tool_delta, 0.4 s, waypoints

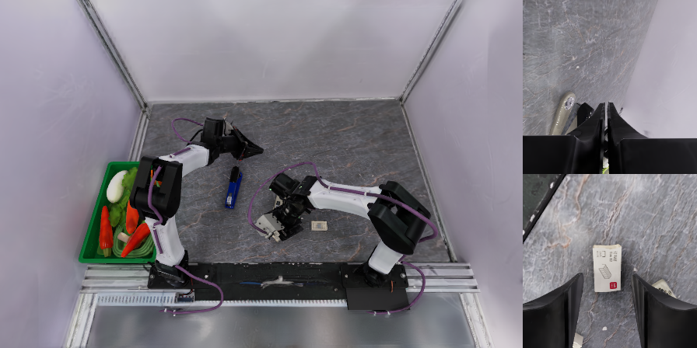R 34 920 304, -45 84 -32, -62 -3 78, 49. L -36 845 580, 75 50 43, 43 -87 25, 0. Camera 963, -3 87 49, 100 3 0

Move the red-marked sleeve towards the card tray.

R488499519504499502501 L500500500500500500500
